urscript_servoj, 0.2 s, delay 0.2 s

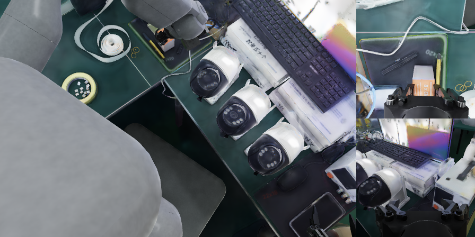R joints 84 -75 -85 116 4 -30 -80, 295 -447 218, 76 32 -57, 37 -93 -2, 89. L joints 140 87 -48 -79 -51 28 32, 511 220 50, 12 33 -94, -94 34 0, 36. Camera 104 -115 1075, 19 13 -97, 57 -82 0
servoj([1.4669, -1.3034, -1.4875, 2.0318, 0.0710, -0.5257, -1.3952]) # right
rq_move(0) # right
servoj([2.4364, 1.5197, -0.8392, -1.3711, -0.8954, 0.4807, 0.5595]) # left
rq_move(153) # left

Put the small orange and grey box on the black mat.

servoj([2.4505, 1.4972, -0.8654, -1.3611, -0.8629, 0.4935, 0.5727]) # left
rq_move(98) # left
